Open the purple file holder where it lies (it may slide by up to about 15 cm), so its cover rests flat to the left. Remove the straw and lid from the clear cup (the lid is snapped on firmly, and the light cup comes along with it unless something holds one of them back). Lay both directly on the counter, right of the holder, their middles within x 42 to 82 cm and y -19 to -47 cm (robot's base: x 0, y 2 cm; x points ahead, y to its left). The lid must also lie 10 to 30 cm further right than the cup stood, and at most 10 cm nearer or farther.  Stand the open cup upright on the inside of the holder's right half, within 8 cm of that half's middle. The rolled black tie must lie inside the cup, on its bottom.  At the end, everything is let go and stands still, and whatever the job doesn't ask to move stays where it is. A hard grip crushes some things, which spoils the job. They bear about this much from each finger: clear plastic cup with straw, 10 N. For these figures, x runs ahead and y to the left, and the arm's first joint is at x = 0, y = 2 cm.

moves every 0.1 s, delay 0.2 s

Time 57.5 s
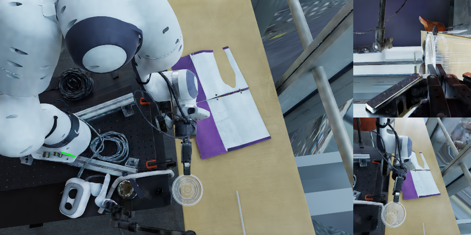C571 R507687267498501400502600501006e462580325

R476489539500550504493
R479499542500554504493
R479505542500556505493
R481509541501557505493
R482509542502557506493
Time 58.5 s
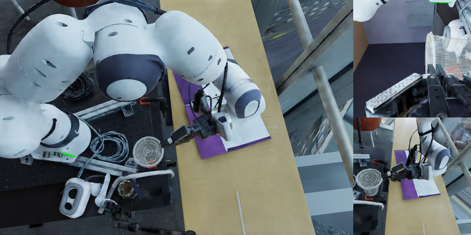C571 R485682291406503467503600499006e474595318

R496530520501505504493
R499537512501503503493
R501532509501503503493
R503525509501503503493
R504514510501503502493
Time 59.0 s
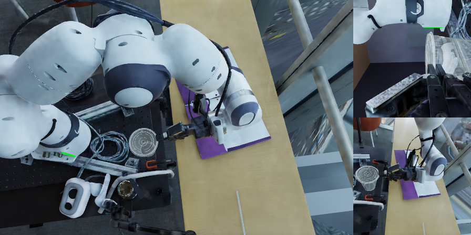C571 R482691296404501474501600499006e476601317

R504507510501503501493
R504503511501504501493
R503501511502504501493
R503501510502504501493
R502501510502503501493
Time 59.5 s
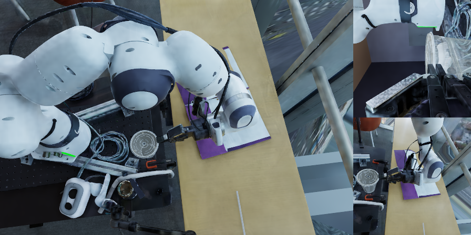C571 R482694296404501474501600499006e478605318

R501500507501503502493
R500499505
R500499503
hold
hold
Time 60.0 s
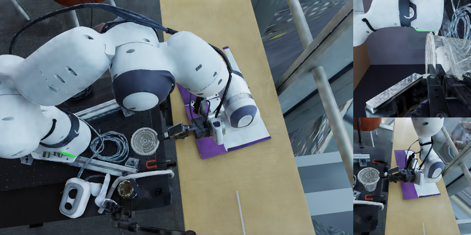C571 R483695298403500476500600500006e478606317

hold
hold
hold
hold
hold
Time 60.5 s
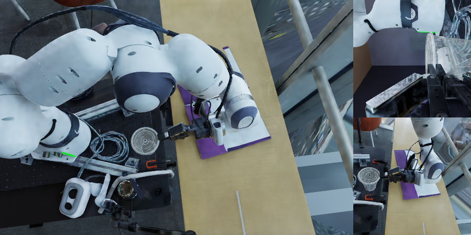C571 R483695298403499477499600500006e479607317

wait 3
R499499497
R500499494
R500500488
R500501482
R501502481
R501503482499498499493
R501503485495497499493
R501502487492497499493
R501502487489496499493
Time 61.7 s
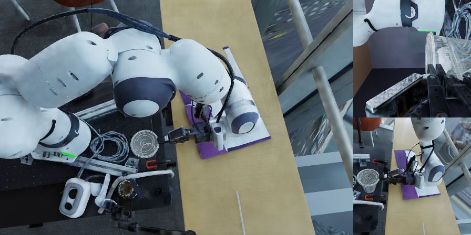C571 R483695294402499479499600499006e479607315

R501502487487496499493
R502502487486496499493
R502502487485496499493
R502501488484496499493
R502501487483497499493
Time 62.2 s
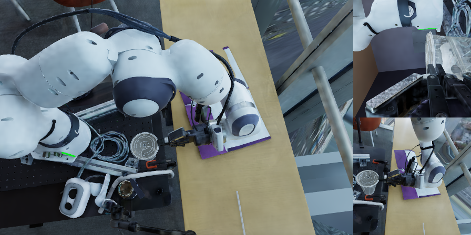C571 R483694293402498479501599486007e479608315

R503499486482497499493
R503497485481497499493
R504496486481497499493
R505496490482497498493
R506494495484497499493
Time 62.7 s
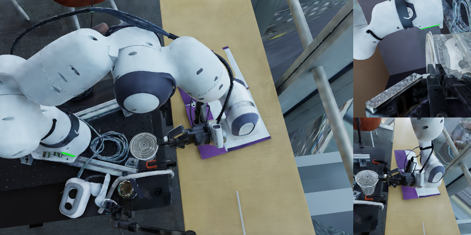C571 R483693292402496480502595469006e479608317

R506491500486497499493
R508484506494497500493
R509476510502498500493
R509476510506498500493
R507477508508499500493
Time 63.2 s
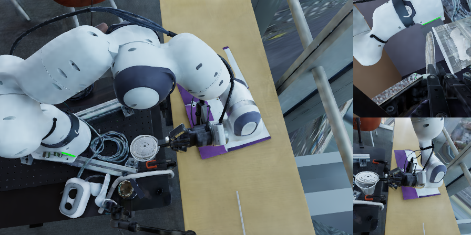C571 R484689292402494479504590457006e478608319

R505483504507499500493
R502490501505499500493
R501495500504499500493
R500497499503499500493
R499497499503499500493
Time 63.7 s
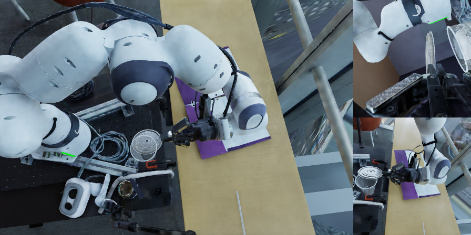C571 R486684295402495478504592460006e477606320

R499497499503499500493
R499497499
R499497499
R499498499
R499498498
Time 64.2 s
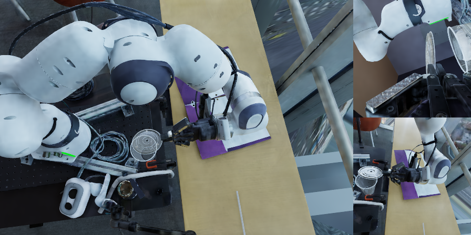C571 R486683295403495478504593463006e477606320

R499499498
R499501498
R499501498
R500502498
R500502499
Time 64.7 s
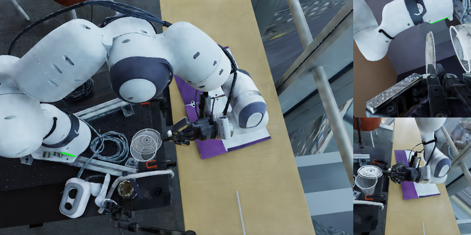C571 R486682295403495478503593463006e477605321

R501502499
R501502499
hold
hold
hold
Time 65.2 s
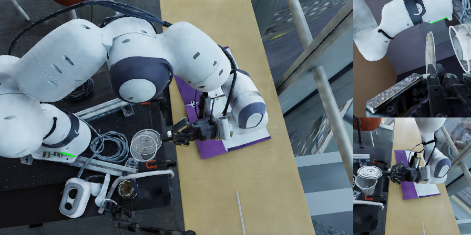C571 R486683295403495478504593463006e477605321

hold
R507493501
R514486501
R527488487504494499493
R537491473508488499493
R542505455512482499493
R542521443515477498493
R541534435517475498493
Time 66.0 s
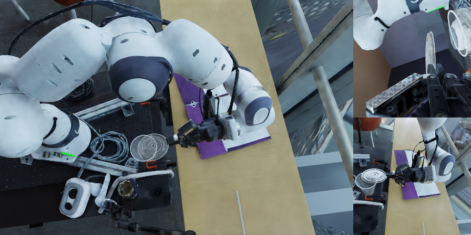C571 R494679287406499466510595469006e477605320

R539540431518474498493
R536541430519473498493
R534540430519473498493
R532537431519473498493
R530534432520474498493
